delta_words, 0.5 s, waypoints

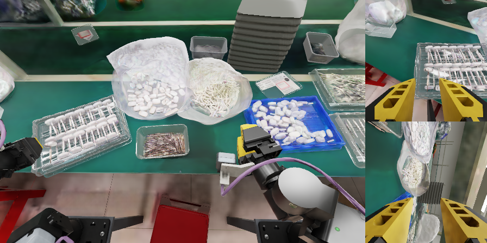R 150 381 170, -25 22 94, -10 -97 20, 45. L -444 412 150, -31 67 68, 91 0 42, 39. Camera 546, -1 88 48, 100 2 0

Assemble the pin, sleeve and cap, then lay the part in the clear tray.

R right 0 tipaway 0 open 1 L up 2 tipaway 0 open 1
